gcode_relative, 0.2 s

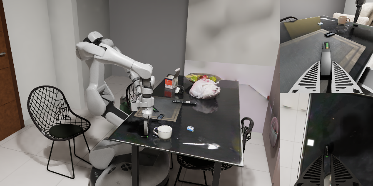R 521 -344 42, 0 0 -100, -19 98 0, 21. L 375 139 20, 61 -55 -57, -67 -75 0, 35. Camera 962 -1668 813, -32 88 -34, 94 34 0

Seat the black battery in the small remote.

T1 G91 G1 X-0.1 Y0.1 Z-0.3 A0.0 B0.0 C0.0 S22.0
T2 G91 G1 X0.0 Y0.0 Z0.0 A0.0 B0.0 C0.0 S28.2
